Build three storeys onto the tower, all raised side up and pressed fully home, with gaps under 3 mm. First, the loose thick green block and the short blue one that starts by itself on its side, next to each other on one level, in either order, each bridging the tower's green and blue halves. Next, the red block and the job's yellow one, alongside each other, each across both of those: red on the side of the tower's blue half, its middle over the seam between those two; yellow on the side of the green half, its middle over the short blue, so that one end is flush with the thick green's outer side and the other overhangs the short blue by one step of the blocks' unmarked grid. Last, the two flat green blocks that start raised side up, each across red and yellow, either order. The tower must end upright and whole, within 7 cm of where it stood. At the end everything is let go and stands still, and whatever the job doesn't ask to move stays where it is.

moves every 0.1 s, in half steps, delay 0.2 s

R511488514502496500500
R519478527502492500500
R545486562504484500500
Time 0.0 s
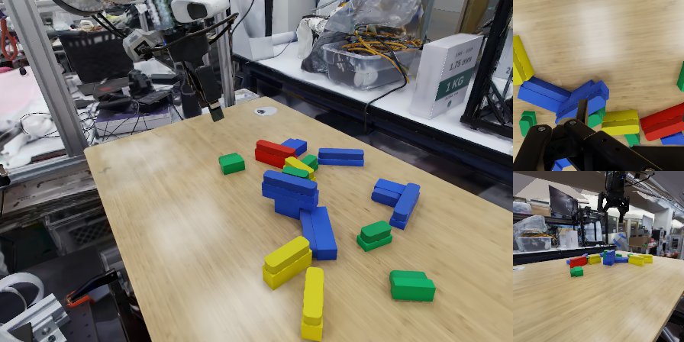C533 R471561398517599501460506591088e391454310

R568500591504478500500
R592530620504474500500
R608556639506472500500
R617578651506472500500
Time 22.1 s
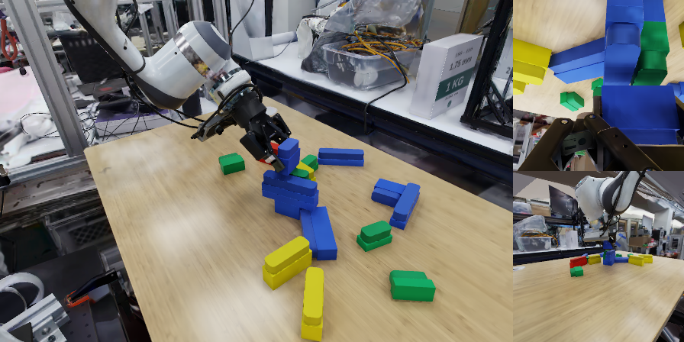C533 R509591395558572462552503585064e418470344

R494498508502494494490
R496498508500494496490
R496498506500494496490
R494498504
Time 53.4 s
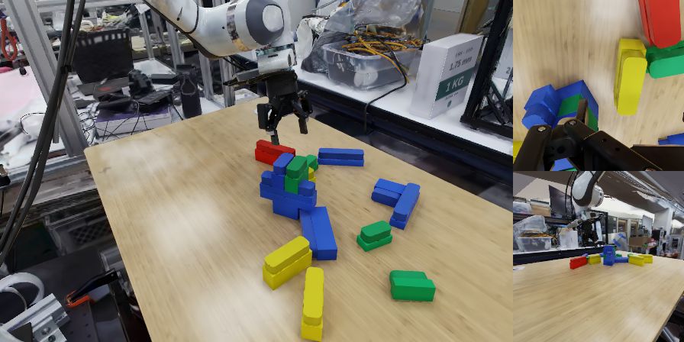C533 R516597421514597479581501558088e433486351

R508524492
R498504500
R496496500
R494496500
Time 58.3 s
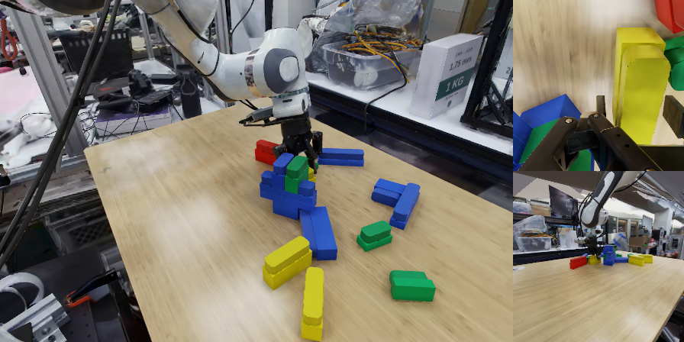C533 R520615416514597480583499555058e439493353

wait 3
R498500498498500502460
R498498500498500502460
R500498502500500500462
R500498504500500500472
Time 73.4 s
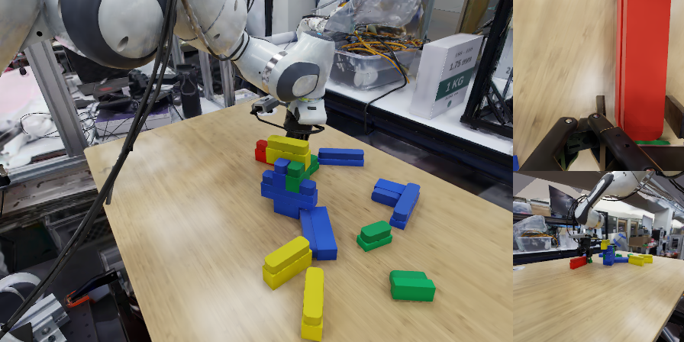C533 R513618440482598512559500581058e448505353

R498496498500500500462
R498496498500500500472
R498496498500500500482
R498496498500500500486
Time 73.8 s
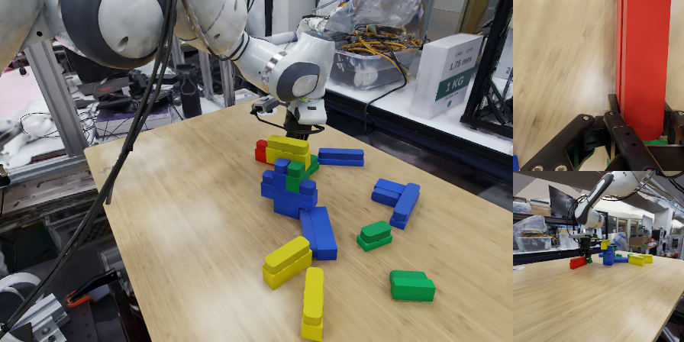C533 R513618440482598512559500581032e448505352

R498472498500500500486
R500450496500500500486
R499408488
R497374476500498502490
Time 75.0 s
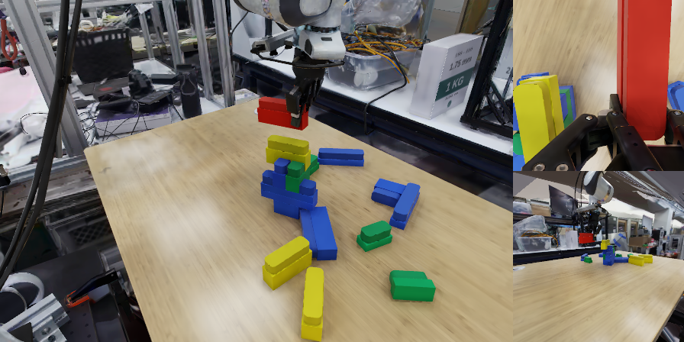C533 R518575418485598511557499582032e439479336

R486472334504484508490
R485500351504486508490
R481528399506488508490
R483542441506490506490
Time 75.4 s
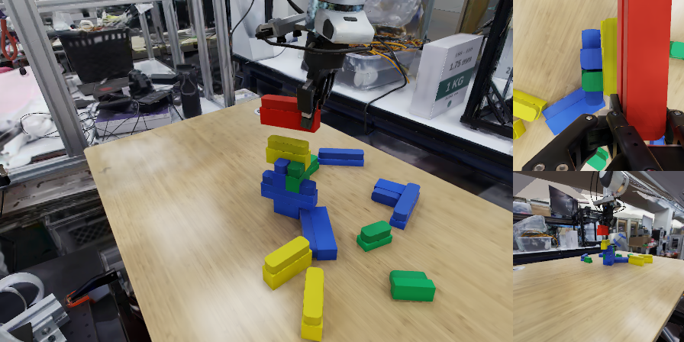C533 R520568392483598509553501585032e433469326

R487534483508492504490
R492520506508492502490
R499504514508494500490
R503494518508494500490
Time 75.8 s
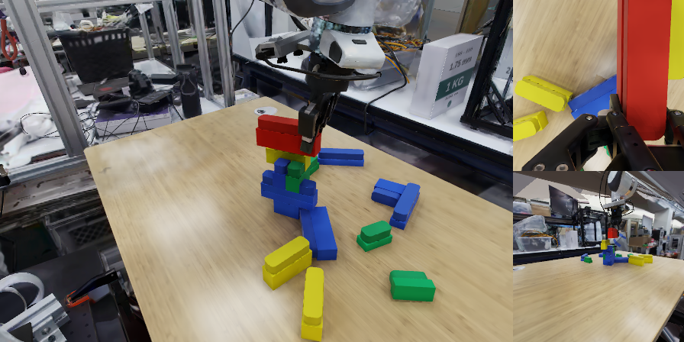C533 R517574382481598508551503586032e431467323

R503492518508494500490
R503492518508494500490
R503492516506496500490
R503496512
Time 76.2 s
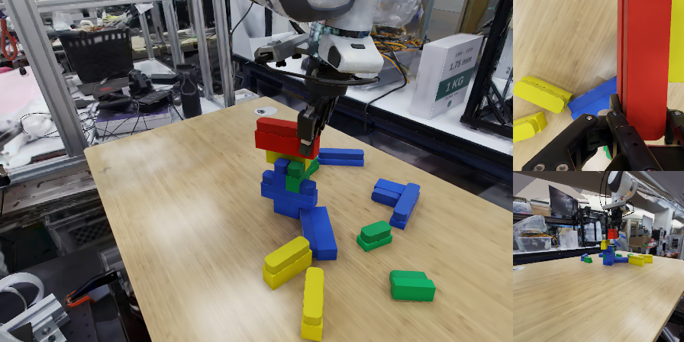C533 R517574383481598509550502587032e431467322

R502498508
R504500504
R504500502
R506500500
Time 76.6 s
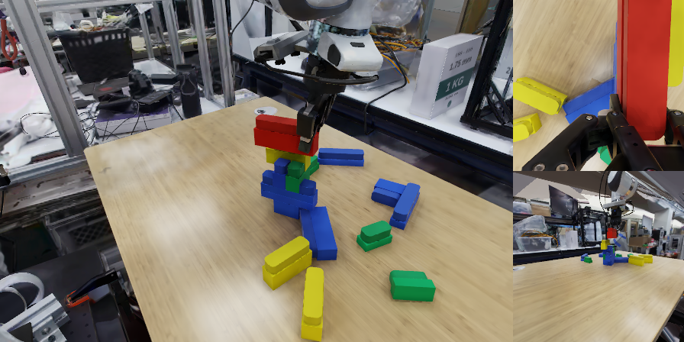C533 R517573384481598510549500587032e431467322

R504500500
R504502500
hold
hold
hold
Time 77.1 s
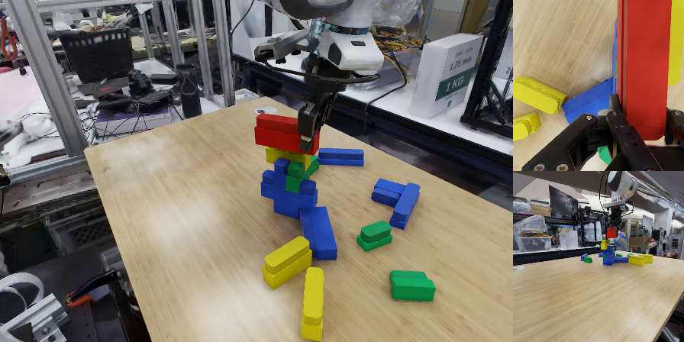C533 R517573384481598511549500587032e431467322

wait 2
R504512502
R506522504500502502490
R506532504
R506538504
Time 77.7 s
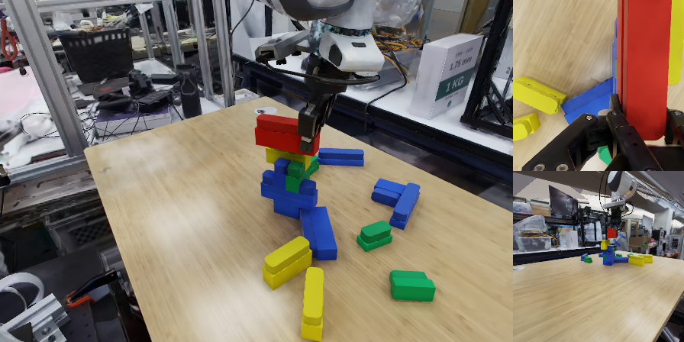C533 R517574385481598511549500587032e432467323

R506540504
R504540504
R504536506
R504534508
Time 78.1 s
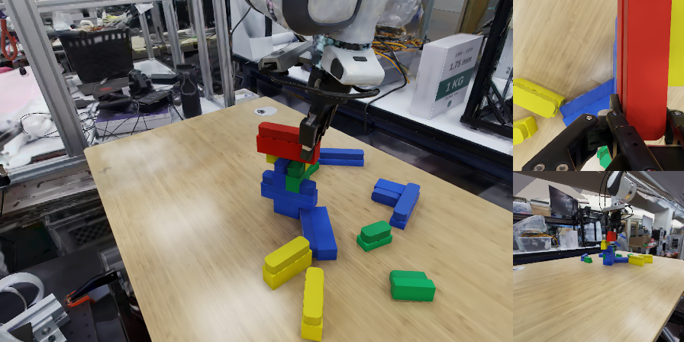C533 R518579385480597510549501587032e434469324

R504530508
R502524508
R500518506
R498514504
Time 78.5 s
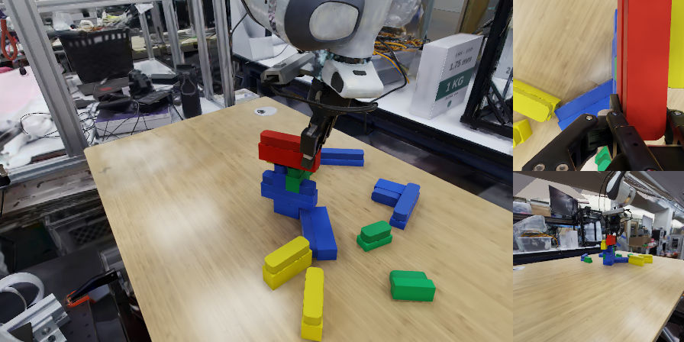C533 R518584386480597510549501587032e436471325

R498508504
R498504502
hold
hold
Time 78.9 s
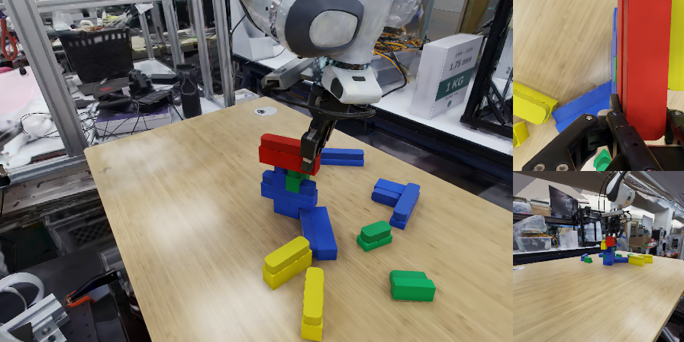C533 R518585386480597511549501587032e437471325

R500504502
R498508500
R498510500
R496512500
R496510500
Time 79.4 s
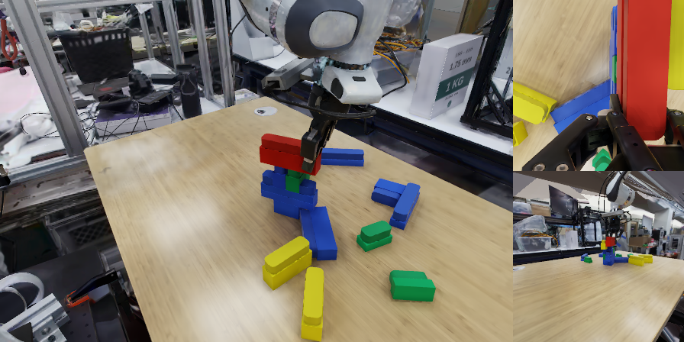C533 R519586386480597511550500587032e437471325

R496508500
R496504500
R496504500
R496504500
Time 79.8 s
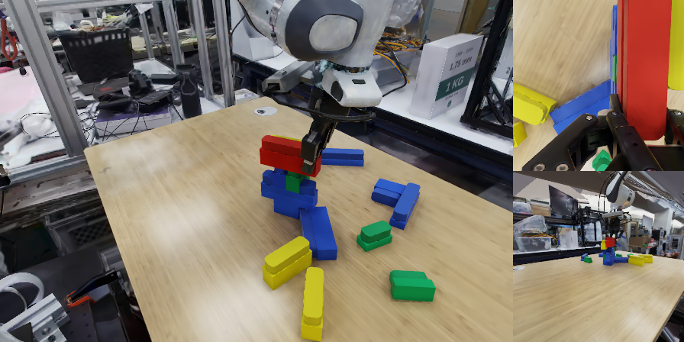C533 R519587386480597511550500587032e437472325

R496504500
R496502500
hold
R498496498
R500494498
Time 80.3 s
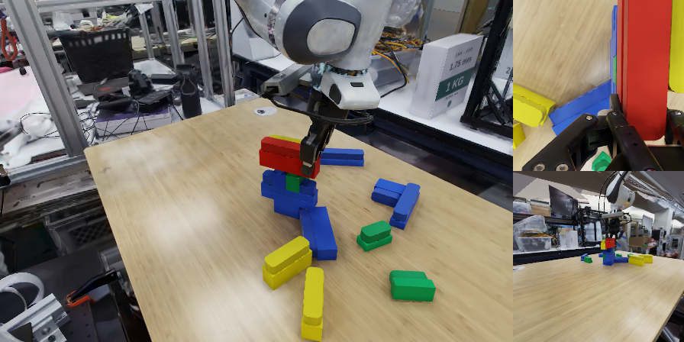C533 R518588386480597511549500587032e437472325

R502494496
R502494496
R502494496
R502494496
R500494498
R500496498
hold
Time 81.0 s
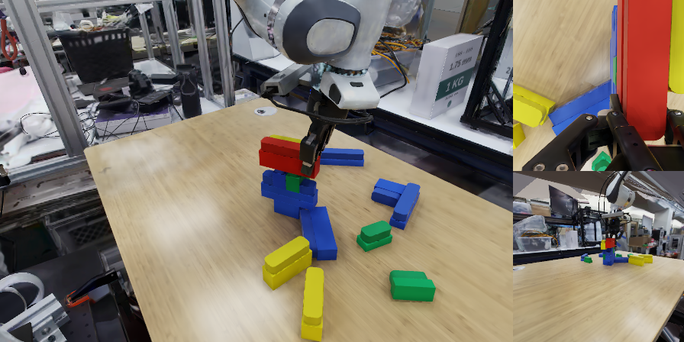C533 R519587386481597511550500587032e437471325

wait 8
R498506500
R500512502
R500512502
R500518502
R502522502
R504528502
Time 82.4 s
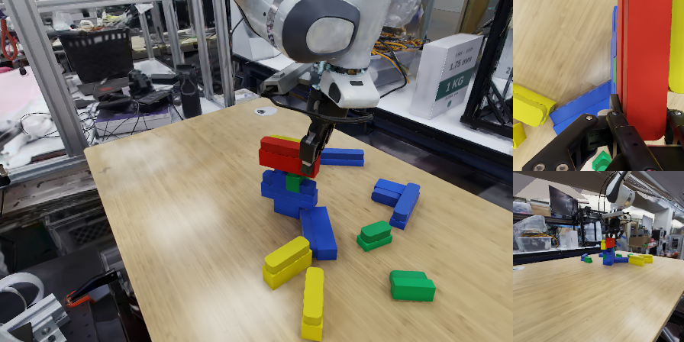C533 R518587386480597511549500587032e437471325

R506530504
R508528504
R508524506
R508522506
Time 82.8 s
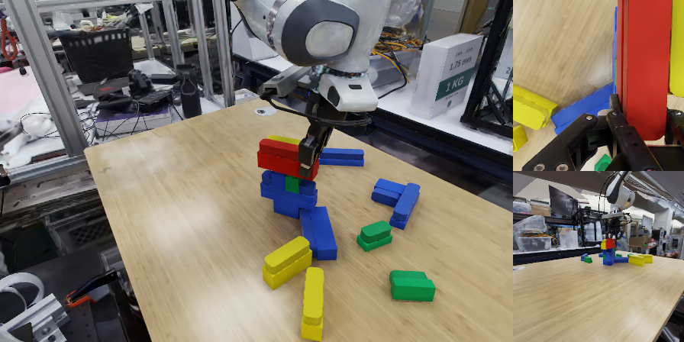C533 R517589386480597510549501587032e437472326

R508522506
R508522506
R508520506
R506518504
R504512502
R504512502
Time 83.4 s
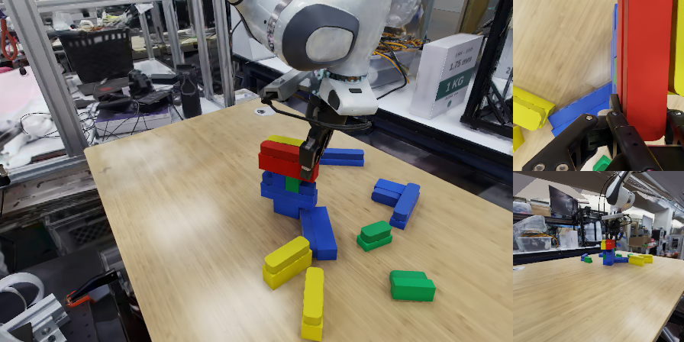C533 R518590386480597511549500587032e437472326

R504508502502500500540
R504506502502500500540
R504502502502500500540
R504494502502500500540
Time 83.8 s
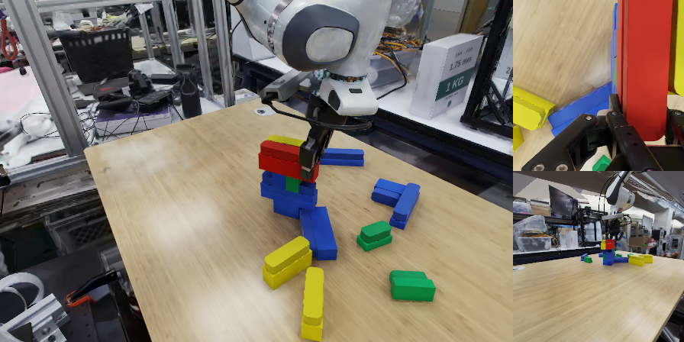C533 R518591386480597511549500587042e438472326

R514478495498510498537
R526466491496518496528
R551472472490534492519
R570480459485548489510
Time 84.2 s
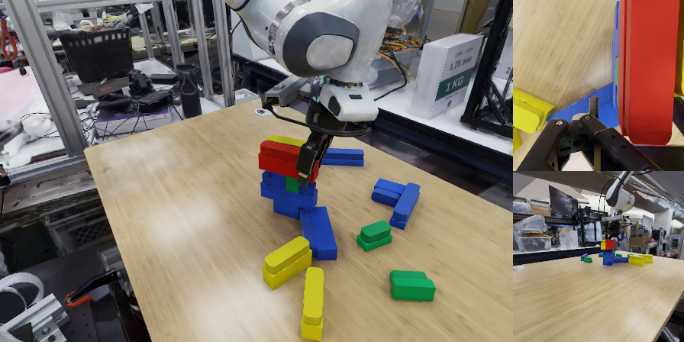C533 R519592386480597511550501586079e439473326

R593504442481560487500
R609526431479566485500
R617552429479568485500
R619568431479568485500
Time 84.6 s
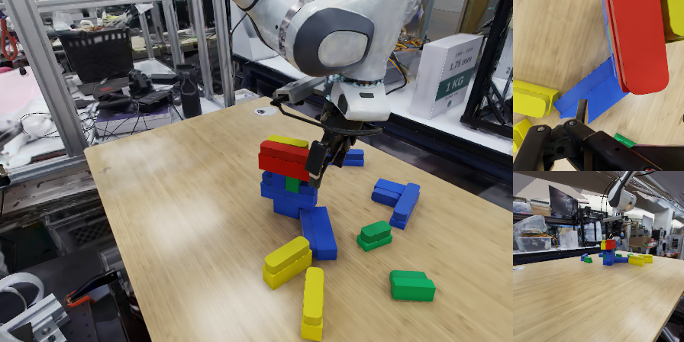C533 R529592378487599509570503571088e441475326

R608578443483560485500
R594580456485554487500
R569570475489540488500
R549558488492528492500
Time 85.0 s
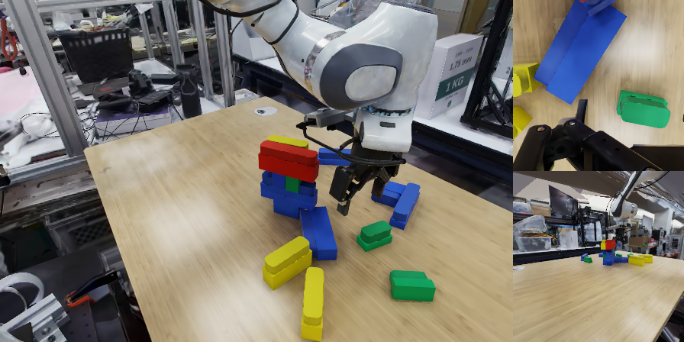C533 R543604367495600504588502547088e447481328

R534530498494518494500
R524506503496512494500
R520490505496508496500
R516482503496506496500
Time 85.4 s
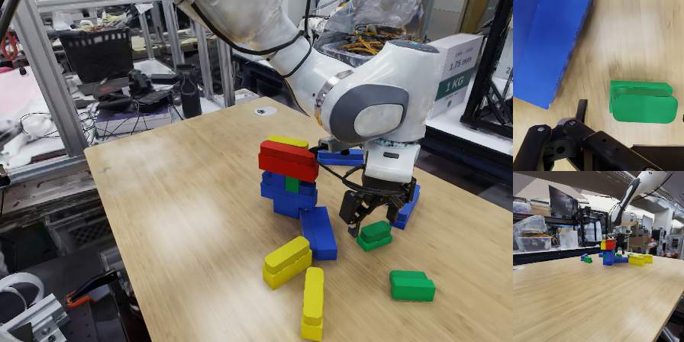C533 R547614365498600502592501538088e451487330

R514482501496506496500
R512484499496506498500
R508488500
R502492498
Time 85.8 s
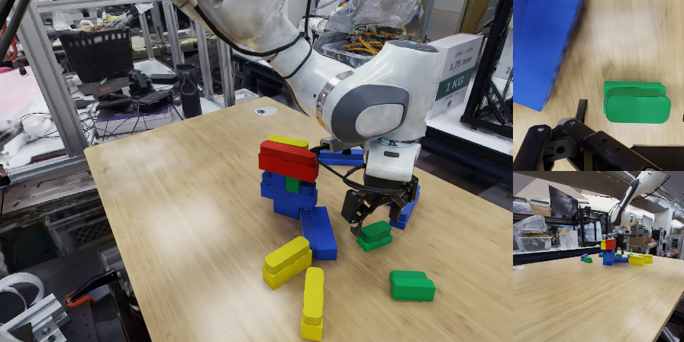C533 R549613365500600501593500537088e452488331

R498496498
R494498498
R494498498
R496500498
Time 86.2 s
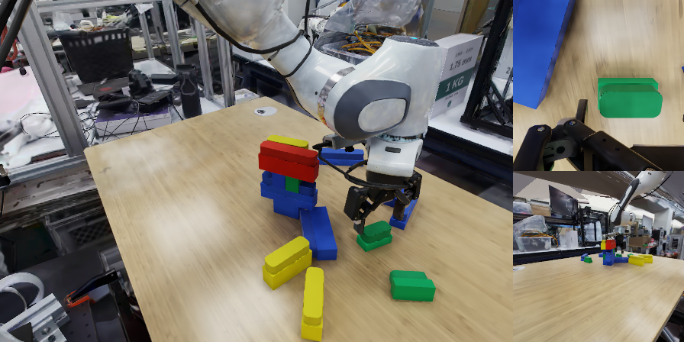C533 R550612365500600501594499535088e452488331

hold
hold
hold
hold
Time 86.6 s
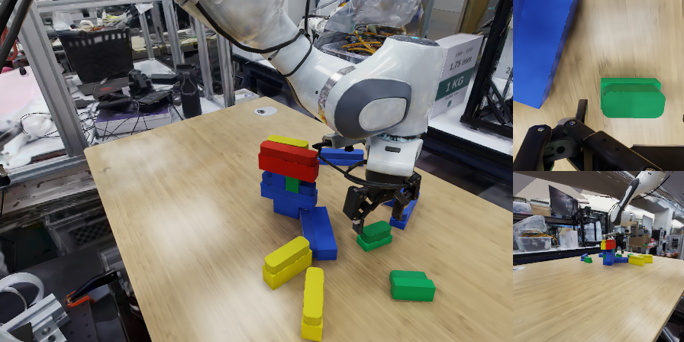C533 R549612365499600500594501535088e452488331

R504508502
R506518502
R508532502
R508544504
R508548504
R508548504
R508538504
R508530506504500496500
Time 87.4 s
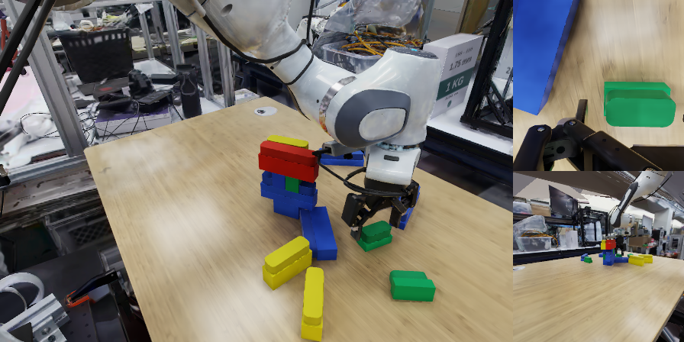C533 R548617365497600499593503535088e453491332

R508518506504500494500
R510510508504500494500
R510506508504500494500
R508506508504500496500
